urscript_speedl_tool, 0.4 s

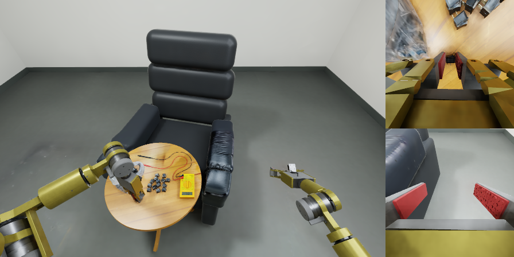R 431 784 509, 3 66 75, 100 -1 -3, 83. L -258 817 380, 1 100 0, 87 -1 -48, 20. Base. Camera 839, 0 70 71, 100 0 0

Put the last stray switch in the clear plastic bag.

speedl(in_tool([0.000, 0.000, 0.000, 0.00, 0.00, 0.00]), a=5) # right
rq_move(0) # right
speedl(in_tool([-0.009, 0.001, -0.019, 0.00, -0.02, 0.00]), a=5) # left
rq_move(209) # left
set_base([0.000, 0.000, 0.000])
